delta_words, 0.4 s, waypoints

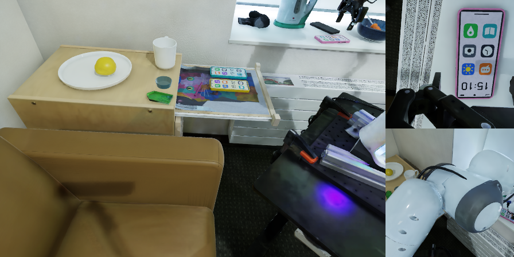R 726 376 1064, 0 100 2, -11 -2 99, 89. Camera 490, 4 72 69, 100 -6 0

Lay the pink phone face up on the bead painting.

R left 4 down 55 away 13 tipnear 3 open 1
